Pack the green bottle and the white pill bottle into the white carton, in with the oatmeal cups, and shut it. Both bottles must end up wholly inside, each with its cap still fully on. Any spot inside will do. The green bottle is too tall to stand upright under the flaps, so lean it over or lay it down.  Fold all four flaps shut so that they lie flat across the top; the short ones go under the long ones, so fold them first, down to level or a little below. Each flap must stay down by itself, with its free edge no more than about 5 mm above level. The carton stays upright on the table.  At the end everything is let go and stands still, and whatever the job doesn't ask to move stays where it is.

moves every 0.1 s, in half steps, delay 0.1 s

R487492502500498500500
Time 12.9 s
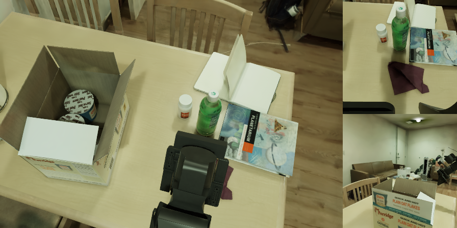C559 R517655299522570568596497472073

R473486502503496500500
R441466504506492500500
R415454502506490500500
R398442499506490500500
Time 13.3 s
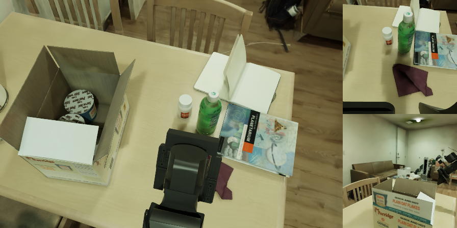C559 R509650302517566573598498479073

R395442491504492501500
R409458485500496500500
R425472483497500500500
R440484484493502499500
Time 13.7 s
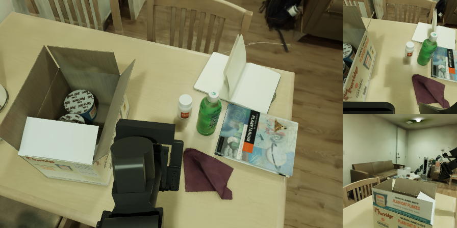C559 R492639304510560580599500488073

R442490494491500497500
R438498504491500497500
R437510511490498496500
R434522520487498496500
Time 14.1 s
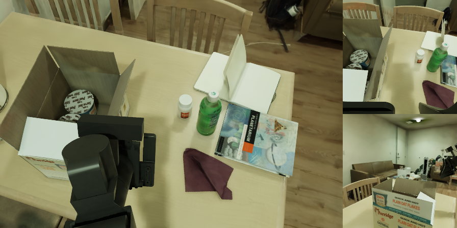C559 R478630305505555583600501493073

R436524527489496495500
R437524531491496495500
R436526535493496493500
R432524543494496494500
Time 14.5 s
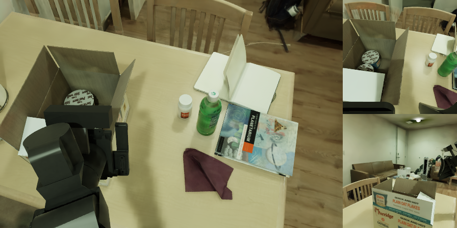C559 R468630309501556583600501498073

R432522548498494496500
R429526551500494497500
R428528552500494497500
R426526554501494499500
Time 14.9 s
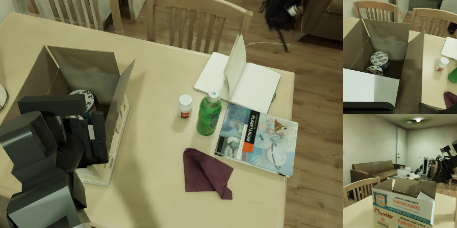C559 R455632315497555583600499504073

R423536554501494499500
R426546551503494497500
R429550548503494497500
R433562550
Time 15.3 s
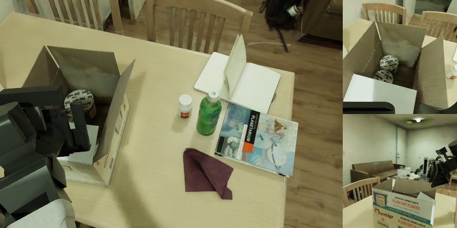C559 R443635322492554584600500510073

R437570551503496497500
R449568545
R468578542501498499500
R484590534
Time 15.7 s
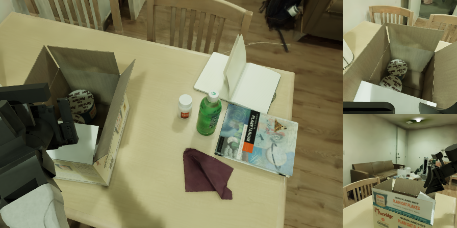C559 R436639328489550586599501512073

R495598531496500493500
R495582523496500493500
R496574521496500493500
R500572520493500493500
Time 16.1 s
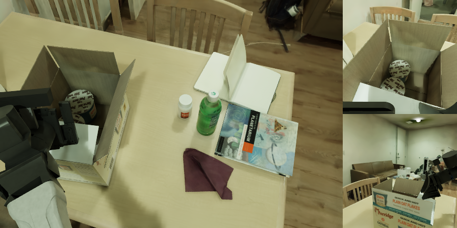C559 R434645331488548587599502512073

R505576518491500492500
R506582517490500490500
R509586514488500489500
R509584511488500489500
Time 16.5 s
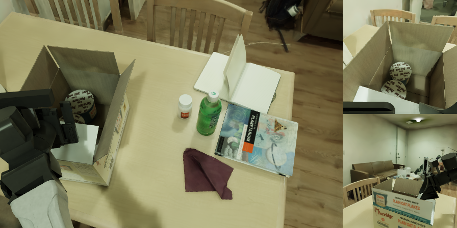C559 R433647333488546588599503512073

R507582510488498489500
R509580508488498489500
R509576508488498489500
R509572505487500490500
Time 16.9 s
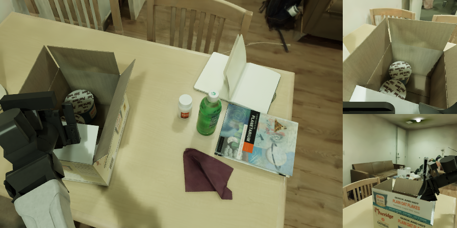C559 R433650334488546588599503512073

R509568503487500490500
R509568503487500490500
R509568503487498490500
R509568503487498490500
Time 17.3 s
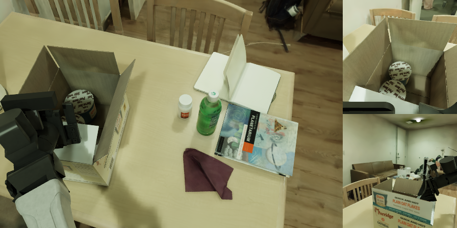C559 R433650334488546588599503512073

R508562500487498490500
R506542497490500493500
R503516497496498496500
hold
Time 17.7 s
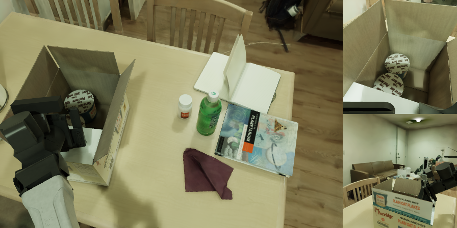C559 R434659335491551586599499512073

R501496496
R501496496
R501496496
R501496496
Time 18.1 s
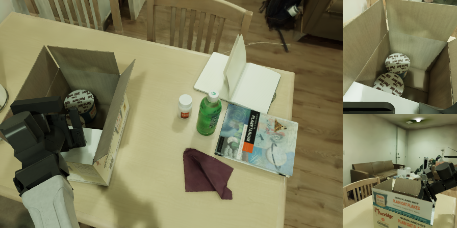C559 R434659334490551585599498512073

R501496496
R501496496
R501496496
R501496496
R501496499
R503480497503500500500
R506464497504500501500
R510424498514502503500
R514382497521502504500
R531344502530504506500
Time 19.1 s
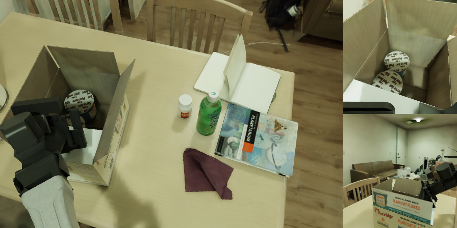C559 R435658333491552585599497513073

R527358506528504508500
R544356509531506508500
R565394513527510504500
R582420515526512502500
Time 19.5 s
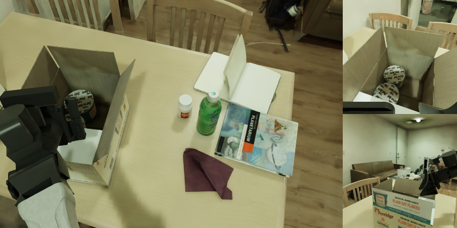C559 R439641334490542590599499512073

R587432517524512504500
R587446517524512504493
R581452519524510504493
R577456521524508504500
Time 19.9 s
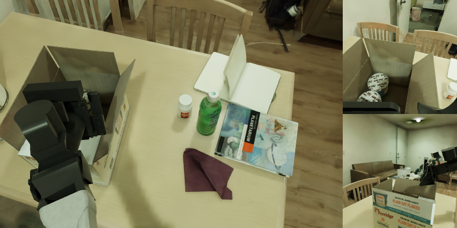C559 R455635335498536593600497503065

R577454521524508504500
R580448521527508504500
R577446521527508504500
R578450520530508504494
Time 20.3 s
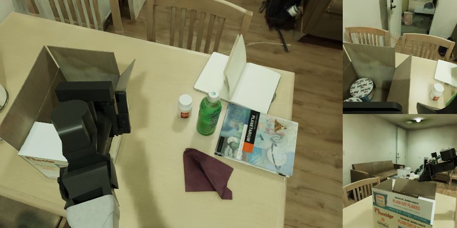C559 R472634338505531595600497496065

R578456520531506502494
R577462521531506502500
R577466524534506499500
R576466525538508498500
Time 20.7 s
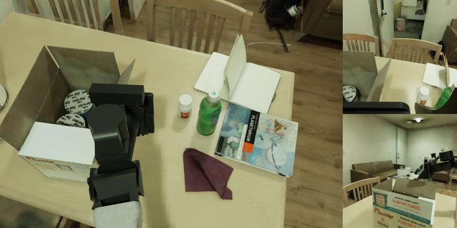C559 R486635340511524596599498489059

R558464520535506498500
R557466521538506498500
R558464523542506496500
R567474523544506495500
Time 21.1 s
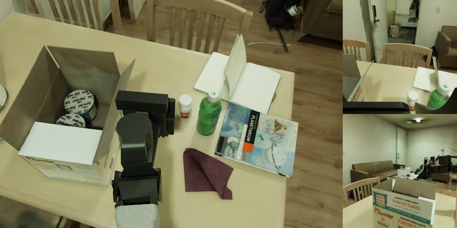C559 R497638342516515598599497484059

R571480524544508495500
R570480528544508495500
R566488533544508495500
R566500533539506493500
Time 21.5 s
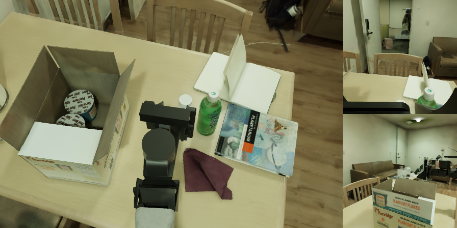C559 R510640344523500597597499477059

R567506528538506492500
R563504527538506492500
R559502526541506492500
R552506527539504491500
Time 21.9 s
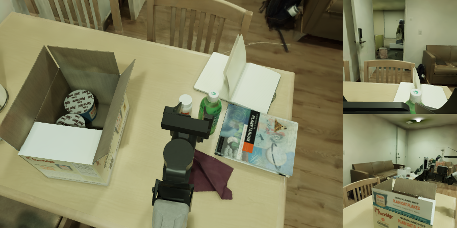C559 R522647347527489596596499472059

R544508526539502491500
R530496518532502492500
R522492515531500494500
R516486512530498492500
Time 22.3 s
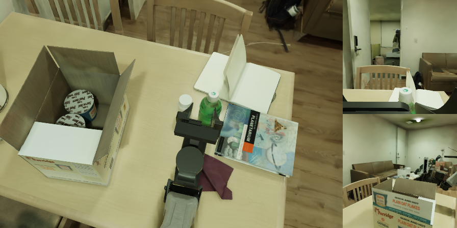C559 R528652350529481594595500470059

R517492514528498494500
R516496512521500495500
R512492511521500495500
R509482511523500497500
